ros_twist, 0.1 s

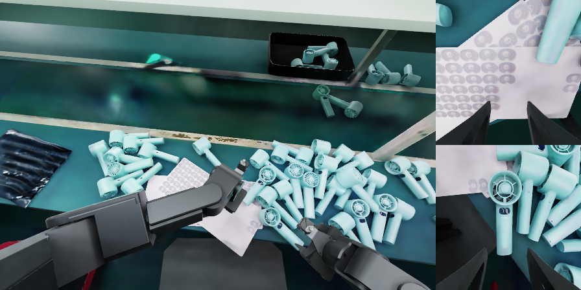R 259 -205 101, 38 26 -89, 73 -67 12, 47. L 370 5 73, -1 -1 -100, -58 -82 1, 44. Base. Camera 217 26 674, 50 0 -87, 0 -100 0

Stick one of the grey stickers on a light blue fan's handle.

right_twist: {linear: {x: 0.005, y: -0.001, z: -0.001}, angular: {x: 0.00, y: 0.00, z: 0.00}}
right_gripper: {position: 0.048}
left_twist: {linear: {x: 0.012, y: 0.009, z: -0.030}, angular: {x: 0.03, y: -0.01, z: 0.01}}
left_gripper: {position: 0.044}
cmd_vel: {linear: {x: 0.000, y: 0.000}, angular: {z: 0.00}}
